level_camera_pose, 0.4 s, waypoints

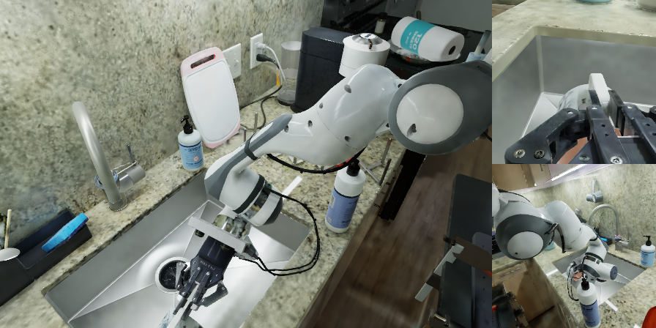R -133 657 287, -47 28 -84, -88 -4 48, 16. Camera 795, 0 65 76, 100 0 0
R467664322453528416412496548016

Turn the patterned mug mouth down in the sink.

R469668325454535418413500549000
